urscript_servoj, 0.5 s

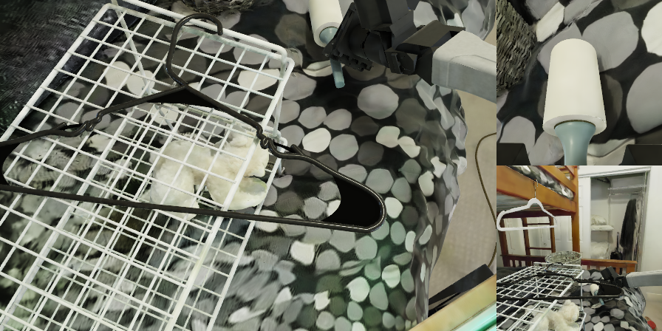R joints 10 136 113 -17 15 49, 620 97 380, 76 -13 -63, -50 -73 -46, 20. Camera 209 503 1074, 37 -20 -91, -48 -88 0
servoj([0.1750, 2.3798, 1.9677, -0.2985, 0.2641, 0.8513])
rq_move(188)

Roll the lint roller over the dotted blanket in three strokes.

servoj([0.2170, 2.5531, 2.2995, -0.5591, 0.2833, 0.9114])
rq_move(255)
